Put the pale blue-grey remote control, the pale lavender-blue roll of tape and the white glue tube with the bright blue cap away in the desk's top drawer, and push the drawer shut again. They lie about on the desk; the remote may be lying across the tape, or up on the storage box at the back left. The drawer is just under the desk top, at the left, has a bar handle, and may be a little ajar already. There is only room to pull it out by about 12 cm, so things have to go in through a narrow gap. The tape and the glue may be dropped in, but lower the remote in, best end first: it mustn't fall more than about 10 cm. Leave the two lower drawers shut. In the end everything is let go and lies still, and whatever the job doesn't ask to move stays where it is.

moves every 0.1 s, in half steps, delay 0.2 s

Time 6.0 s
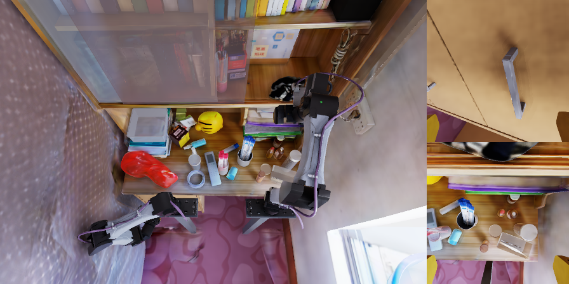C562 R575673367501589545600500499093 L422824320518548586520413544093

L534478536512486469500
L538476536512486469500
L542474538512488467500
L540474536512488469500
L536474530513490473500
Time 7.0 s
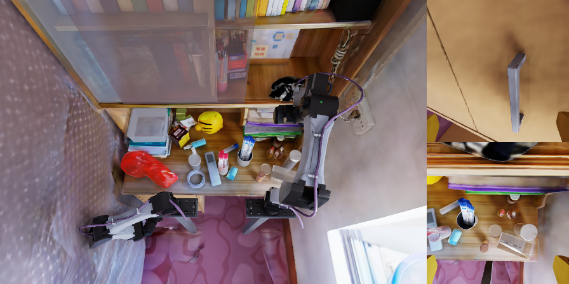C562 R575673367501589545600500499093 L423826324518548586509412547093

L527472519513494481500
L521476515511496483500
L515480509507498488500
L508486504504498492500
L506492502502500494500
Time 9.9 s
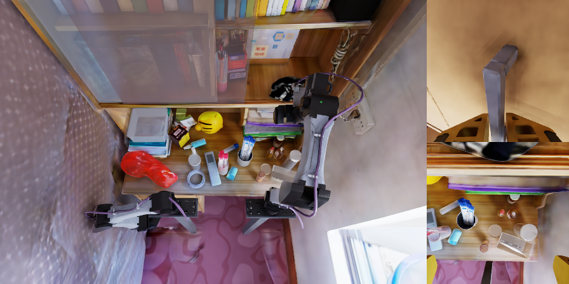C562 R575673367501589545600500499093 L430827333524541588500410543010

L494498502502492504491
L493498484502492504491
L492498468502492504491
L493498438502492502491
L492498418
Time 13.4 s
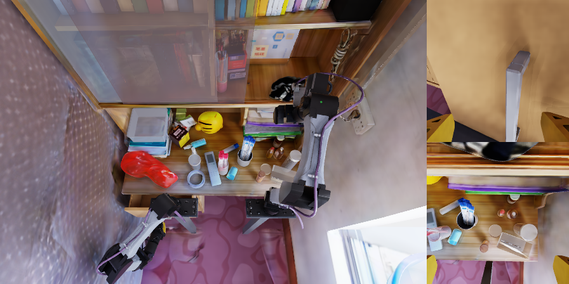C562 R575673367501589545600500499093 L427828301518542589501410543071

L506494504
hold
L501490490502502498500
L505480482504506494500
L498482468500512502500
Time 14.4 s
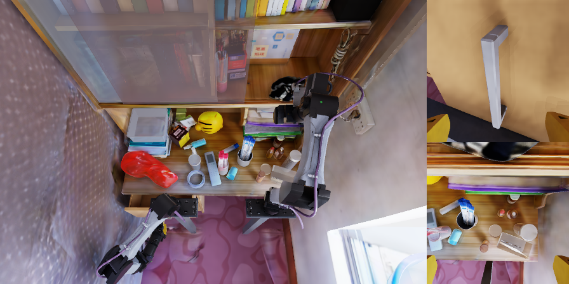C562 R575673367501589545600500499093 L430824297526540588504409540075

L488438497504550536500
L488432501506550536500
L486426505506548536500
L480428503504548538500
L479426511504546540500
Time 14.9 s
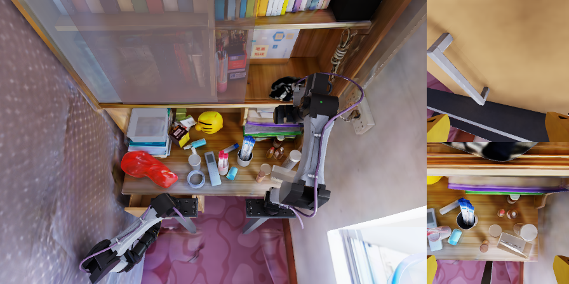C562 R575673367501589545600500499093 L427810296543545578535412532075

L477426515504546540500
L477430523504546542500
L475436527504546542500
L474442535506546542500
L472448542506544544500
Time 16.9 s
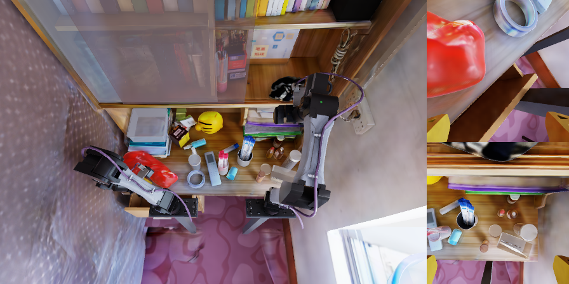C562 R575673367501589545600500499093 L431764330566574514565454439075

L516498545524546537500
L520502541524546535500
L522506539526548535500
L526508535528546535500
L530510534528546535500
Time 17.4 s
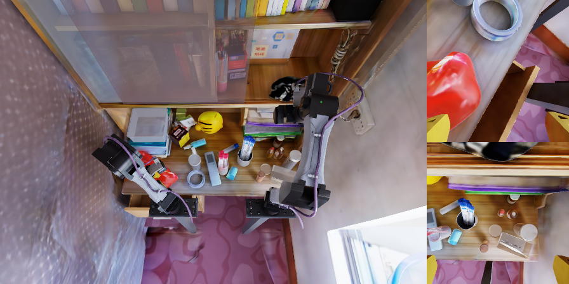C562 R575673367501589545600500499093 L441761334557582500547468418075

L532512536530546534500
L532514538530546532500
L534516538532544532500
L536516540532542530500
L540516542534540530500
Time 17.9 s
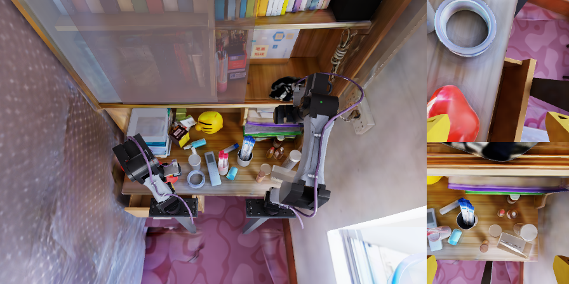C562 R575673367501589545600500499093 L454760333544589490518480404075

L543516548536538528500
L545516550535538526500
L549516554537536524500
L553518557539534524500
L559518561543532520500
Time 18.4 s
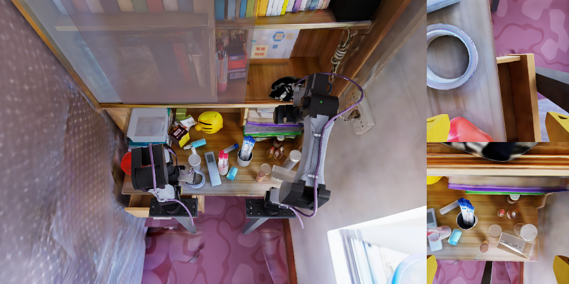C562 R575673367501589545600500499093 L466763330527595485484488402075

L564516567545530518500
L570516570545530514500
L578516570547530512500
L582520566545530510500
L588520566544532508500
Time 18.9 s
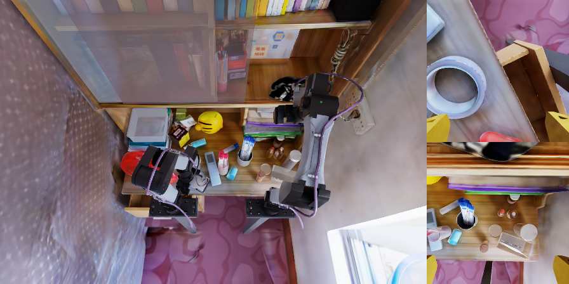C562 R575673367501589545600500499093 L476766330508599490454495411075

L594518569544532504500
L602516573546532500500
L608516570548532498500
L607518562548534496500
L607520559546536496500
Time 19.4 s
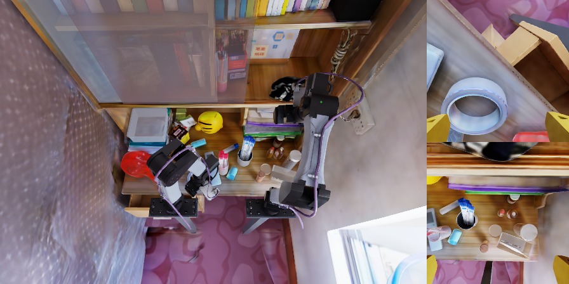C562 R575673367501589545600500499093 L485772329492600502430495429075

L603520557544536496500
L601520557542534494500
L589512553535526488500
L583510550533526486500
L581510548531526486500
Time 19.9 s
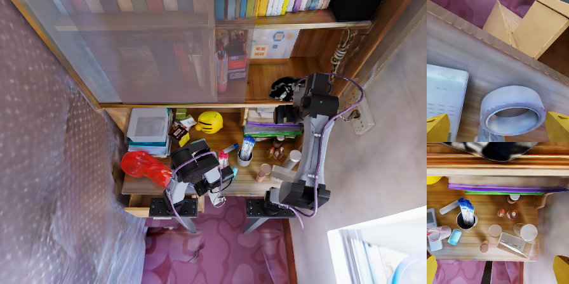C562 R575673367501589545600500499093 L493777332484597520414496449075

L580512544531528488500
L578508540527522485500
L570508536523520485500
L564510531519520487500
L561514525517524489500
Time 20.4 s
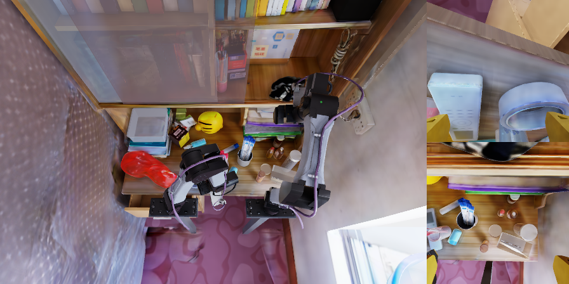C562 R575673367501589545600500499093 L496780334482593531408495462075

L561514521515526489500
L561512523515520487500
L561506525515514483500
L561504525513510481500
L563502525513506479500
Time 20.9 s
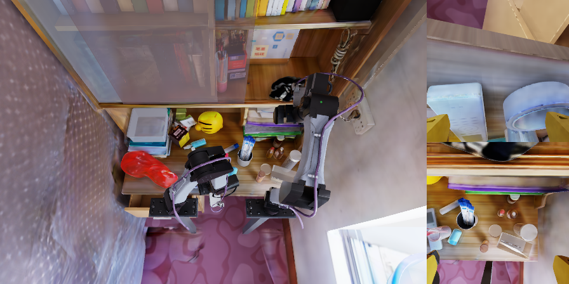C562 R575673367501589545600500499093 L496782334481592535404490473075

L561502525513506479500
L561502523513504479500
L559502523511504479500
L553500521511504479500
L541498518509502484500
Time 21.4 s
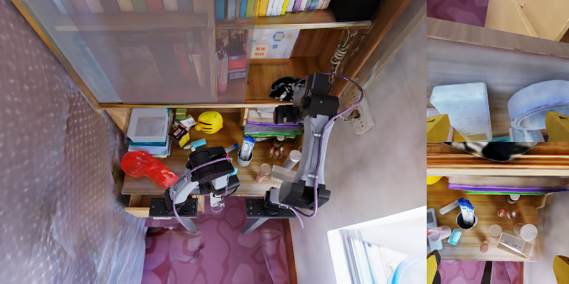C562 R575673367501589545600500499093 L498783335482591537404491475075

L529500513505500488500
L520500507504500492500
L512500503502500494500
L506500502
hold
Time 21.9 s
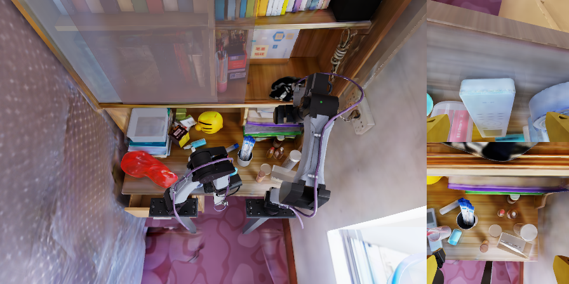C562 R575673367501589545600500499093 L503783337489591540403499476075

hold
hold
L496500498
L496500498
L496500498
L496500498
hold
hold
L496500498
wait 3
L498514504
L499524510
L501530512
L507528516
L517522519502500494500
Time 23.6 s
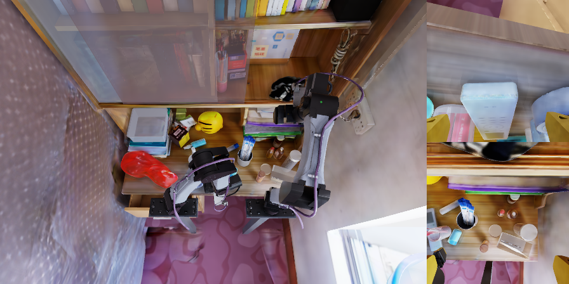C562 R575673367501589545600500499093 L503785337489591540403498477075

L523518521504500492500
L519520519502500494500
L517518517502500494500
L519518519502498494500
L517512515502498494500
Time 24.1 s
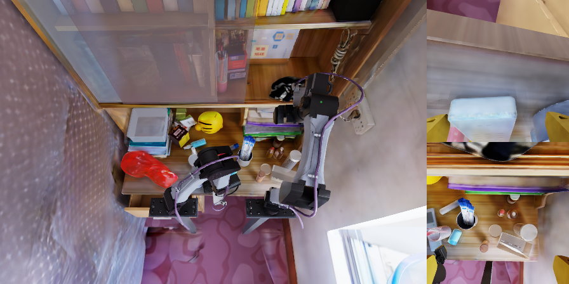C562 R575673367501589545600500499093 L502789339488591540403497477075

L517508513502498494500
L515504509502500494500
L513504509
L512504507
L510504507
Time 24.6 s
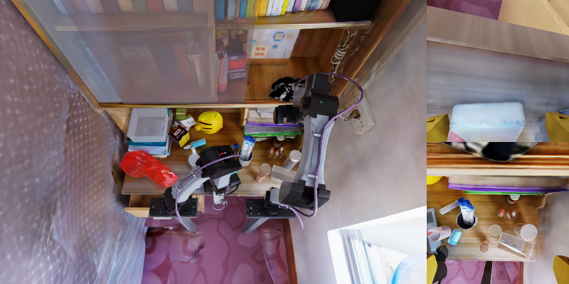C562 R575673367501589545600500499093 L503790340489591541403498477075

L508504506
L508502506
L506500502
hold
hold
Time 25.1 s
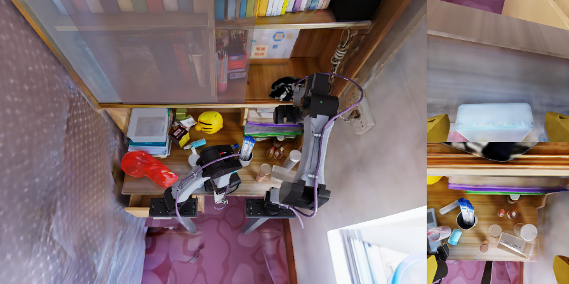C562 R575673367501589545600500499093 L504791341490591541403500477075

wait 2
L500500498500500500494
L500500498500500500494
L500500498500500500488
L500500498500500500488
L500500498500500500488
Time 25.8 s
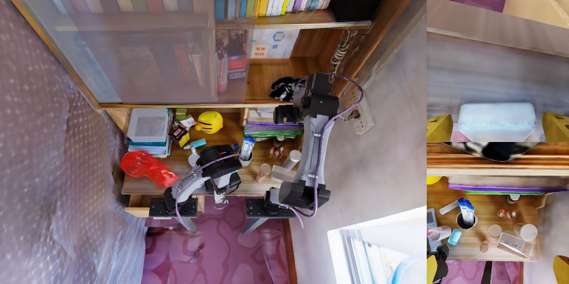C562 R575673367501589545600500499093 L504791341491591541403500477068

L500500498500500500488
L500500498500498500488
L498500500500498500488
L498500500500498500494
L498500500500498500494
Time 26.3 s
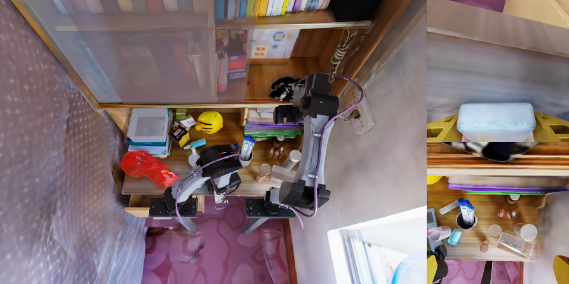C562 R575673367501589545600500499093 L504791341491591541403500477051

L494492496498500504494
L488484495496500506504
L480466493496498506500
L472448491496498506500
L467432490498500506500
L464428492498500508500
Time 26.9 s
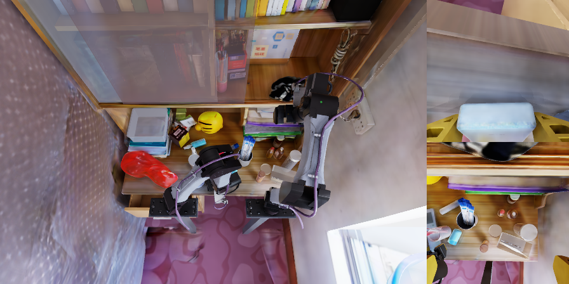C562 R575673367501589545600500499093 L504789340490591540403499477051

L466430494499500510500
L468430494499500510500
L470430494499500510500
L470430494497500510500
L472430493494496506500
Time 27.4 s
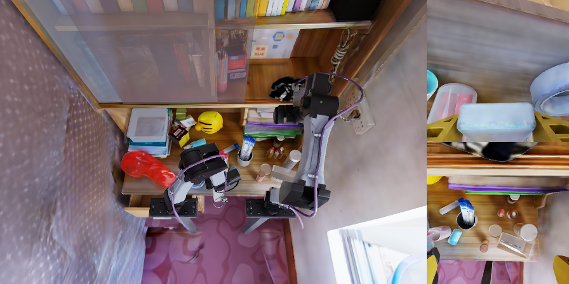C562 R575673367501589545600500499093 L503776340491591540403501477051

L476430493492494502500
L484424497492490494500
L492420498491486486500
L496414506491478476500
L499412510490472470500
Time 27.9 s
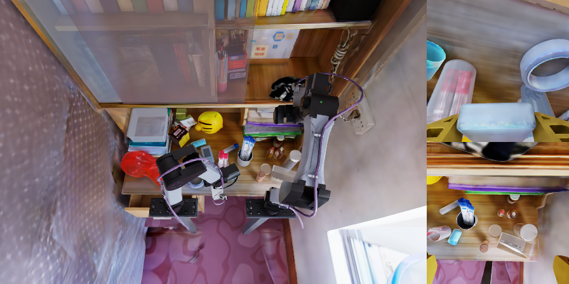C562 R575673367501589545600500499093 L501763339493593537403503474051

L493418510490466466500
L490426509490464464500
L486436507490464464500
L484442509490464462500
L482448509490464462500
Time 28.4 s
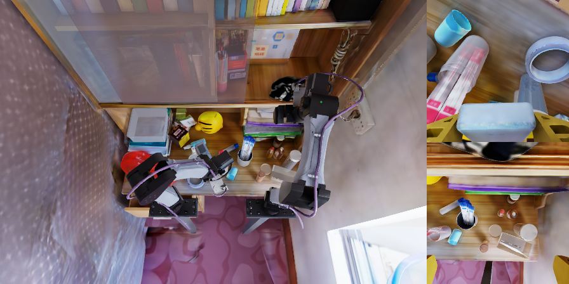C562 R575673367501589545600500499093 L501749341506595532412520456051

L480452507492464460500
L476458505492464460500
L472464501490464462500
L466472500490464462500
L466474500490464462500
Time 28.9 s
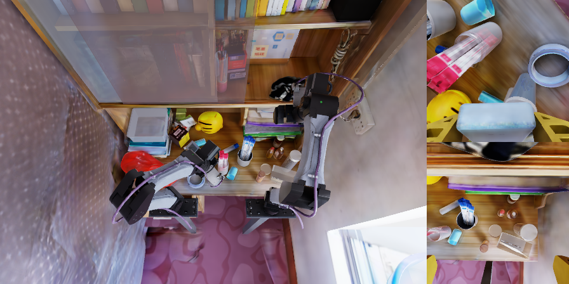C562 R575673367501589545600500499093 L496739345519593531433536435051

L464476500492464460500
L466474502492466460500
L466474502494468460500
L468474502496468460500
L466474500498468460500
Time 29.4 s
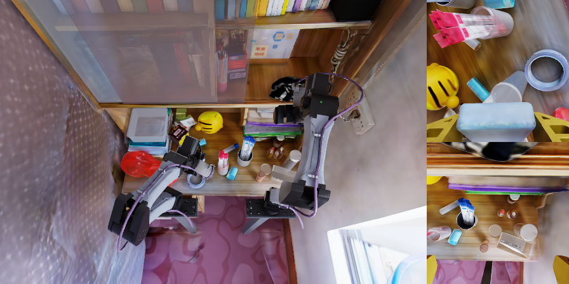C562 R575673367501589545600500499093 L486734347530589534462544418051

L464474500498468460500
L462474500500468460500
L462474500502470460500
L462474498504472462500
L462476496506474464500
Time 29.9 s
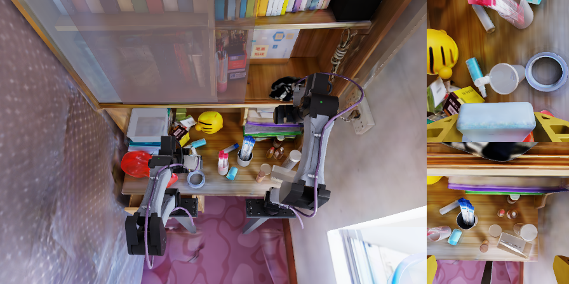C562 R575673367501589545600500499093 L474730350536583542500545411051

L460476494510474465500
L460474494512474467500
L458474494512474469500
L458474494513474471500
L452476495513472473500
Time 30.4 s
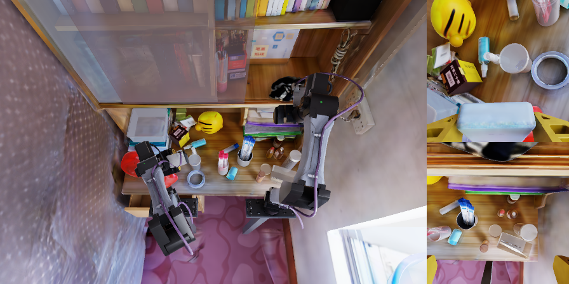C562 R575673367501589545600500499093 L460728349537576554535542416051

L448472497515470475500
L440470499517470479500
L436468499519470483500
L432474498519470483500
L430480496519468485500
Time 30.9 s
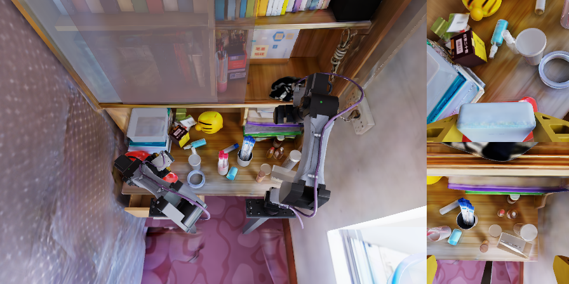C562 R575673367501589545600500499093 L446728346531571563565533431051

L427486492517468483500
L423490492517466485500
L419496488517466485500
L417500486515464487500
L417506482513462489500
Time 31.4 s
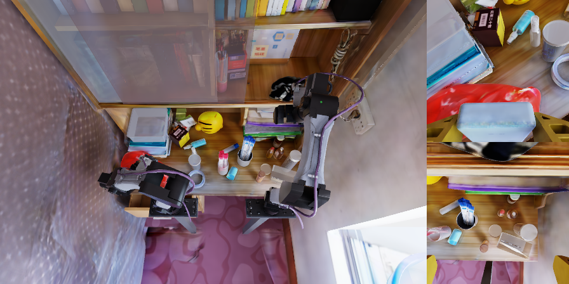C562 R575673367501589545600500499093 L431731342524567571585520452051

L421508478514462491500
L441498487512472495500
L449500487512474495500
L455500486510476495500
L457504482510472491500
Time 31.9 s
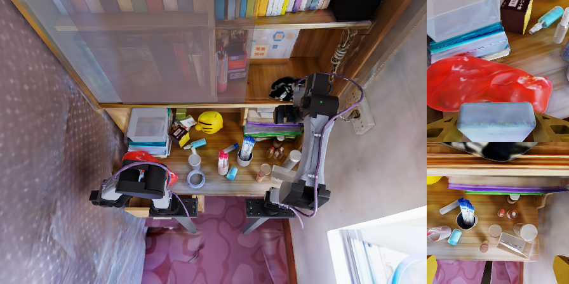C562 R575673367501589545600500499093 L419737336514565575596510473051

L463500488510478495500
L471498489510480495500
L478496491510482495500
L482496491510482493500
L486496493510484493500
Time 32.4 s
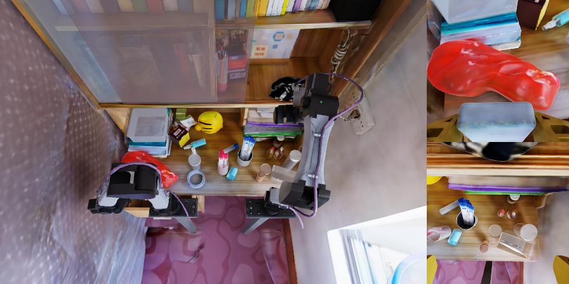C562 R575673367501589545600500499093 L414741332508564576599505486051

L490496495510484493500
L490498495510484493500
L492498494510484493500
L496496498510488493500
L500492502510492495500
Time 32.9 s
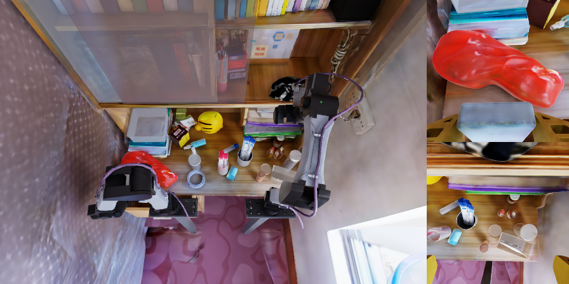C562 R575673367501589545600500499093 L412743329504564577600501494051

L502490506510494497500
L502490506510494497500
L502490506510494497500
L504490508510496497500
L504490508510496497500
L506492508508498498500
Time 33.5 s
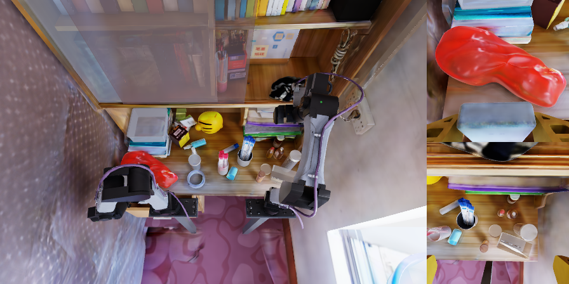C562 R575673367501589545600500499093 L411743328502563577600500497051

L506494506506498498500
L504496504
L502498502
hold
hold
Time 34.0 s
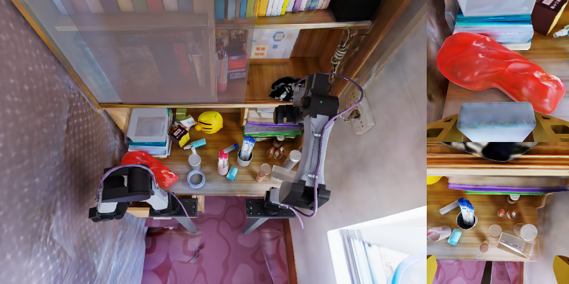C562 R575673367501589545600500499093 L411742329501560580600499499051

hold
L492510496496500504509
L482520495497500512500
L478550495497500514500
L476576495495500514500
L478566495497500514500
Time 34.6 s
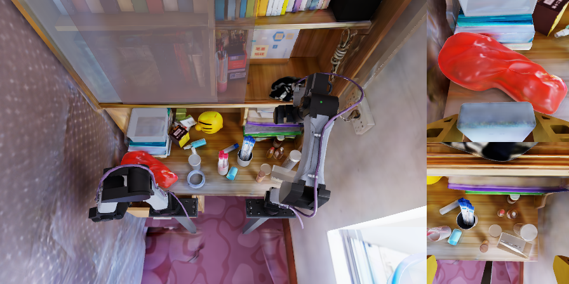C562 R575673367501589545600500499093 L411743329500560580600500499051

L475568489491502515500
L475574485487502517500
L481588483483504513500
L481598477473502511500
L471600473465502512500
